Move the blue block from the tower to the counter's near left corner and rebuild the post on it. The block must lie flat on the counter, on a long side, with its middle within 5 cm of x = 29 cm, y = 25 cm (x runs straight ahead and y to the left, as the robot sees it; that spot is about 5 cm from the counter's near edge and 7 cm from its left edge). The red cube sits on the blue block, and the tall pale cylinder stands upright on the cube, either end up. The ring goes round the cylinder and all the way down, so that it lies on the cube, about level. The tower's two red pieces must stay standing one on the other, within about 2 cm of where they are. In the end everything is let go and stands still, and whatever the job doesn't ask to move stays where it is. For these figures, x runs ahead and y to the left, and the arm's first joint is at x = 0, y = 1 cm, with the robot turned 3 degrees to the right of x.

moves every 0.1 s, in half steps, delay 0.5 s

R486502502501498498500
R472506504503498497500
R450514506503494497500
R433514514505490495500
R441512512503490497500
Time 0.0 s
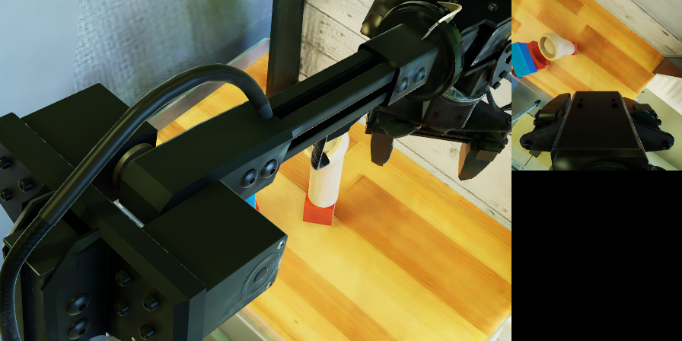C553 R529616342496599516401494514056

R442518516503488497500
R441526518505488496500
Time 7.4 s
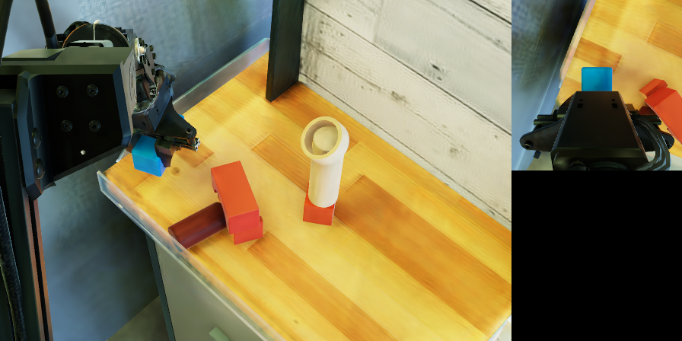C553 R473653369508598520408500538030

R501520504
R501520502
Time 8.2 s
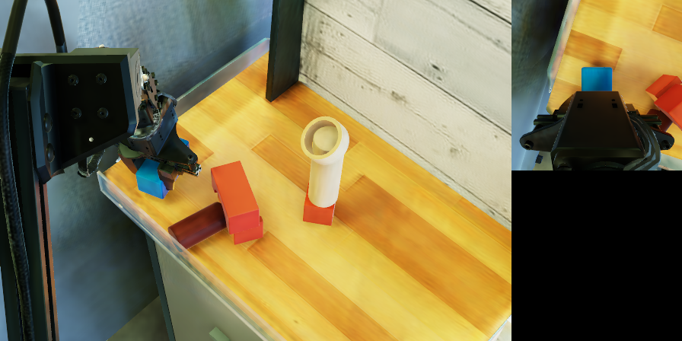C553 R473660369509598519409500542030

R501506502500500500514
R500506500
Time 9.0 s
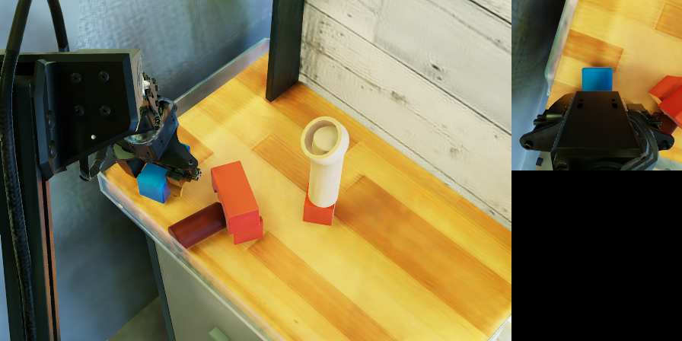C553 R473662369509598519409500542045

R506452492517494502500
R508434498527490501500
R515430494531492500500
R523432485533494499500
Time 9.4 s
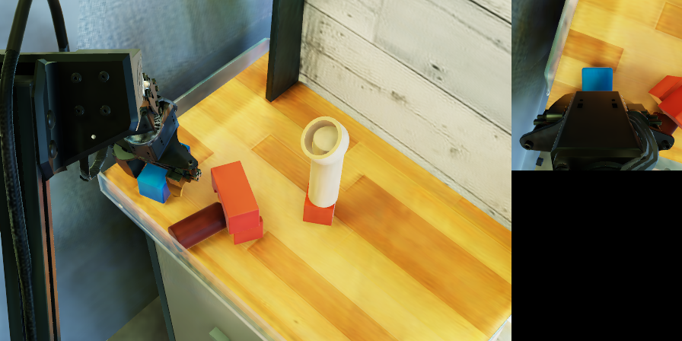C553 R473662370509598520409499542045

R545440475532498497500
R561446465532504495500
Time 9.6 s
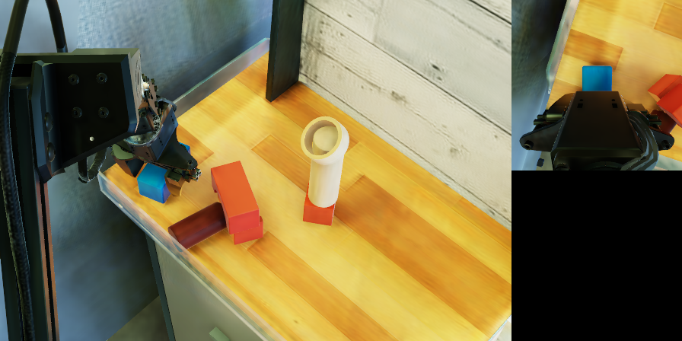C553 R473658369508597525408497540045

R570462460527508493500
R572476460522510490500
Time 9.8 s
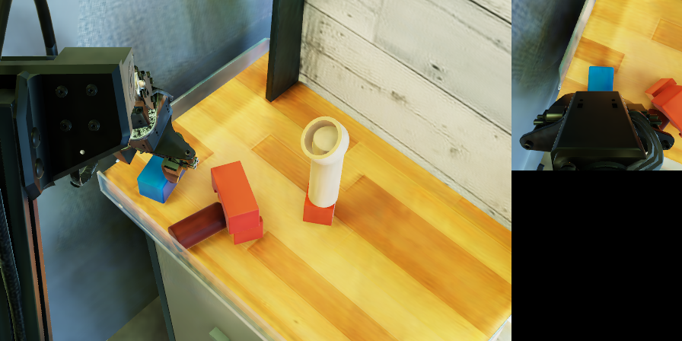C553 R473651369506593536407492535045

R563486464518510491500
R564496462513512488500
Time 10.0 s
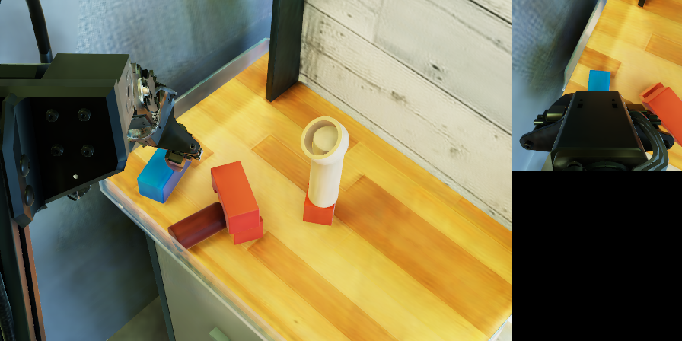C553 R476646367505588547406489531045

R567506459511514489500
R566510461511514489500
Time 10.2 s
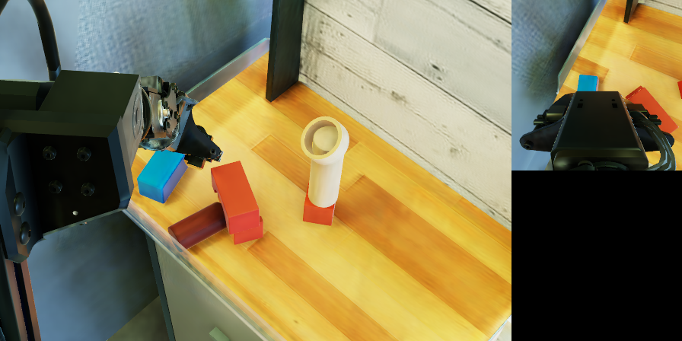C553 R483641363509581557406487532045

R559514467507512488500
R548518472502510491500
